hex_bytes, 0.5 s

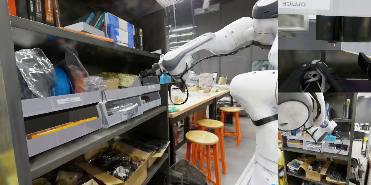R 7 -6 905, -82 31 48, -51 -1 -86, 60. Camera 624, -1 11 99, 100 5 0

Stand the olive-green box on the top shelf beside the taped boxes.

80589A8047CC85F7DD518
